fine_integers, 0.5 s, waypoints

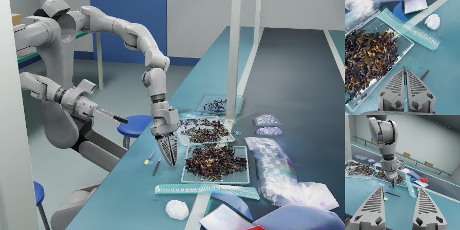R 370 -255 188, 94 1 -34, 12 -94 31, 119. L 557 -219 27, 29 -28 -92, -69 -72 0, 6. Camera 927 -1674 805, -23 90 -36, 97 25 0
36957,-25502,18765,23977,4162,16782,11915,55709,-21881,2660,27257,-10886,5638,588

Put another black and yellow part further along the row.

36957,-25502,18765,23977,4162,16782,11916,55746,-21562,2279,27272,-10883,5592,1642
